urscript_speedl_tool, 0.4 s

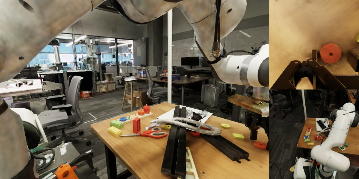R 454 305 435, 0 100 0, -4 0 100, 55. Camera 319, -1 21 98, 100 3 0

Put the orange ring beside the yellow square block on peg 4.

speedl(in_tool([0.000, -0.001, 0.000, 0.00, 0.00, 0.00]), a=5)
rq_move(84)
